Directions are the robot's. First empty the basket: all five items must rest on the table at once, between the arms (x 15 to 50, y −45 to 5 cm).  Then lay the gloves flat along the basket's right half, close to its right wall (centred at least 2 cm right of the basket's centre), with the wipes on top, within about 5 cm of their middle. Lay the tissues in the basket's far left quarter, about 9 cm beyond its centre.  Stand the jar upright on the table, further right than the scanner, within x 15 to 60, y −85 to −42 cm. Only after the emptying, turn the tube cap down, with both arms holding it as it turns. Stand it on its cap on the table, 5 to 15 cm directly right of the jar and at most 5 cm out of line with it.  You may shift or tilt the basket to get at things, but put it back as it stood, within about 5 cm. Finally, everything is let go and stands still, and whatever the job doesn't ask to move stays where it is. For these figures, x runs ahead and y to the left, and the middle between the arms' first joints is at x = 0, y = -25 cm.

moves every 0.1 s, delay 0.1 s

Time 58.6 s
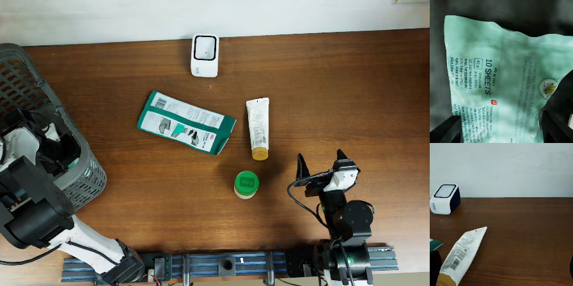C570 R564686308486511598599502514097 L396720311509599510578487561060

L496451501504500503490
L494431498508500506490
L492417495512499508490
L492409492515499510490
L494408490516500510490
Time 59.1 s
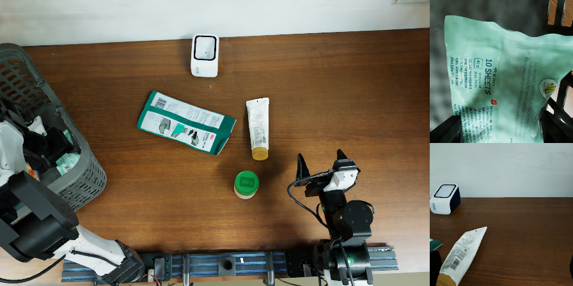C570 R564686308486511598599502514097 L395697308505599514577487563060

L499411487516501510490
L501413486517502510490
L506413485519502511490
L509413485520502512490
L519415485520503512490
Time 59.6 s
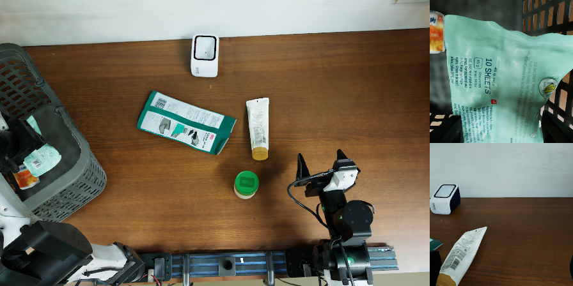C570 R564686308486511598599502514097 L396663301494595531577485562060

L526417484521503512490
L545432484519507511490
L560446485517510510490
L575468485511516508490
L579484484507519507490
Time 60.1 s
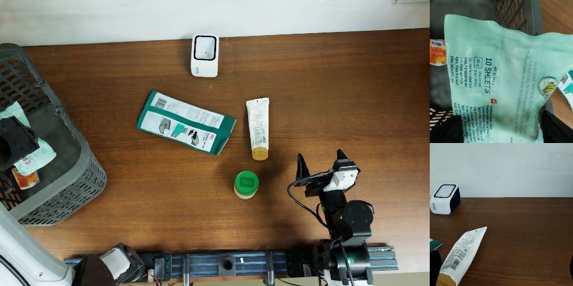C570 R564686308486511598599502514097 L414637296485584553586485549060

L576509482500522504490
L570528481494523502490
L560546484489522500490
L552556487486520499490
L540565491485516500490
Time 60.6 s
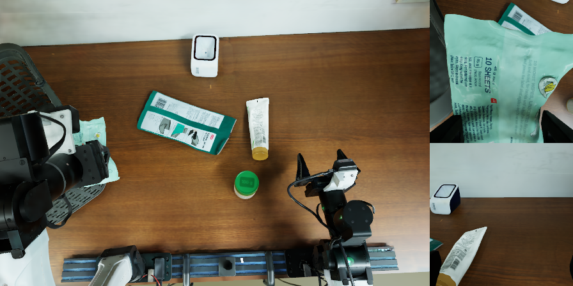C570 R564686308486511598599502514097 L447647289505587549598487512060

L533570493485514501490
L527575492484512501490
L524576492484511501490
L522577492485510501490
L522579491485510501490
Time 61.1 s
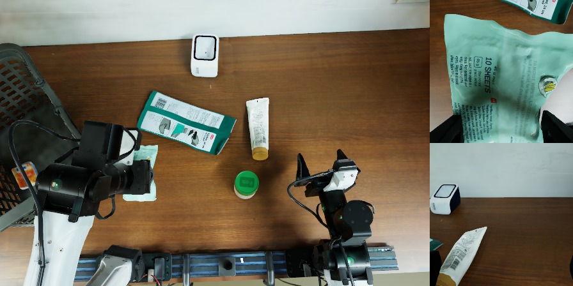C570 R564686308486511598599502514097 L460677288513596526599488495060

L521581490485509501490
L520581489486509501490
L517576488488507500490
L514571487490506499490
L510560488493503499490
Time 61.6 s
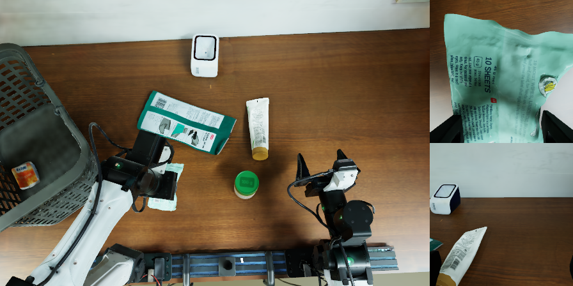C570 R564686308486511598599502514097 L467710288513599510598489486060

L507552488495502499490
L504542489496501499490
L503536488496501499490
L502523489497501499490
L502513489
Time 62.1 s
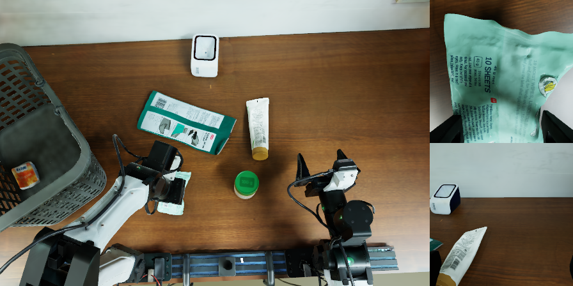C570 R564686308486511598599502514097 L469726288512599506598489485060

L502506491
L502505491
L502505491499501499523
L502505491499501499523
L501503493499500499519
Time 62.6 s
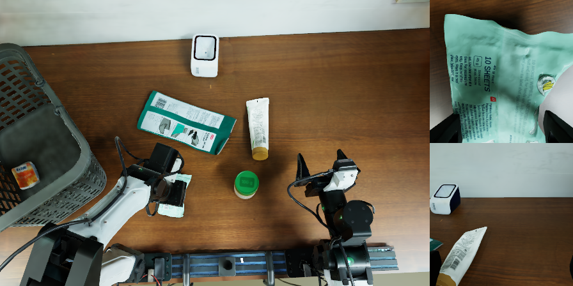C570 R564686308486511598599502514097 L469727286513599505598488485081

L501501497
hold
hold
hold
hold
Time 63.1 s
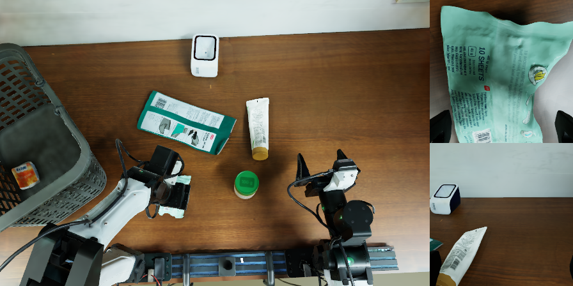C570 R564686308486511598599502514097 L469727285513599505598487485081

hold
hold
L499493500
L499485500
L498476500
L499468505
